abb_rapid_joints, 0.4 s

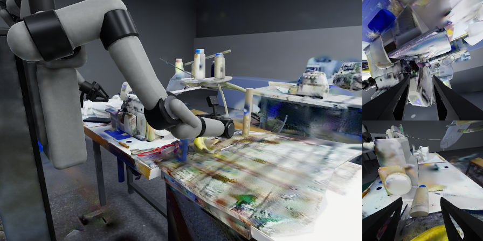R joints -18 19 -16 -68 21 -9 -80, 520 -39 106, 4 99 -11, 99 -5 -10, 66. L joints -81 92 -123 -95 -126 31 3, 300 404 167, 79 -22 -57, 44 85 29, 39. Camera -171 -732 388, 63 73 -28, 76 -65 0
T_ROB_R: MoveAbsJ [-17.8,19.1,-16.4,-67.6,21.3,-9.0,-79.6], vmax, fine, tool0;
T_ROB_R: g_MoveTo 66.0;
T_ROB_L: MoveAbsJ [-80.5,91.5,-122.9,-94.6,-125.5,31.0,3.4], vmax, fine, tool0;
T_ROB_L: g_MoveTo 38.9;

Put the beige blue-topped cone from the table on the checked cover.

T_ROB_R: MoveAbsJ [-19.6,18.3,-21.0,-68.8,12.6,-8.1,-68.0], vmax, fine, tool0;
T_ROB_R: g_MoveTo 65.1;
T_ROB_L: g_MoveTo 40.0;
